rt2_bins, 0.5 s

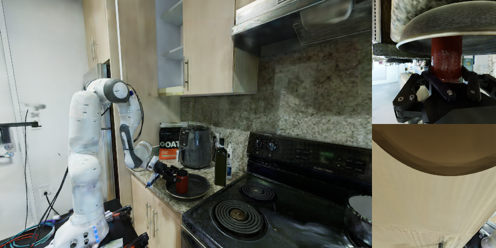R 461 -56 89, 57 -76 -31, 79 61 -1, 72. Camera -36 -738 541, 61 78 -15, 79 -62 -1

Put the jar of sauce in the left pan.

0 128 128 128 128 127 128 163
